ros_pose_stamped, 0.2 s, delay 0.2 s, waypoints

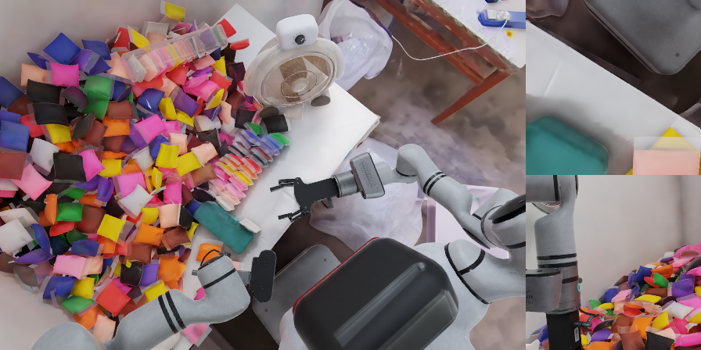R 256 -67 126, 37 93 -4, 93 -37 0, 64. L 219 141 23, 9 8 -99, -70 71 0, 48. Camera 180 42 849, 21 -16 -97, -61 -79 0
right_pose: {position: {x: 0.2563, y: -0.0673, z: 0.1264}, orientation: {x: -0.598, y: -0.402, z: -0.574, w: 0.388}}
right_gripper: {position: 0.0636}
left_pose: {position: {x: 0.2185, y: 0.1414, z: 0.0230}, orientation: {x: -0.380, y: 0.923, z: 0.021, w: 0.056}}
left_gripper: {position: 0.0480}

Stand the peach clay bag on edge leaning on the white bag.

right_pose: {position: {x: 0.2553, y: -0.0673, z: 0.1271}, orientation: {x: -0.597, y: -0.404, z: -0.575, w: 0.387}}
right_gripper: {position: 0.0642}
left_pose: {position: {x: 0.2169, y: 0.1426, z: 0.0370}, orientation: {x: -0.383, y: 0.922, z: 0.020, w: 0.049}}
left_gripper: {position: 0.0278}
